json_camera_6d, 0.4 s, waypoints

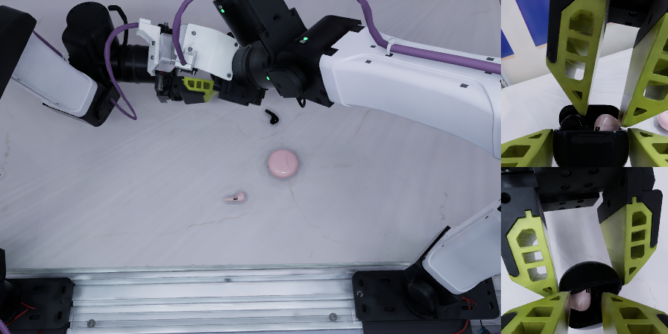R -37 -145 688, -43 -15 89, 23 -97 -5, 23. L -50 -152 712, 100 4 0, -4 99 -14, 50. Camera 706, 0 -41 -91
{"right": {"position": [-0.037, -0.145, 0.688], "rotation": [-0.876, -0.179, -0.448, 0.226, -0.973, -0.054], "gripper": 0.023}, "left": {"position": [-0.050, -0.152, 0.712], "rotation": [0.010, -0.143, -0.990, -0.040, 0.989, -0.143], "gripper": 0.050}}

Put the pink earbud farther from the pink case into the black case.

{"right": {"position": [0.010, -0.139, 0.655], "rotation": [-0.844, -0.156, -0.514, 0.192, -0.981, -0.018], "gripper": 0.021}, "left": {"position": [-0.050, -0.152, 0.712], "rotation": [0.010, -0.143, -0.990, -0.040, 0.989, -0.143], "gripper": 0.008}}
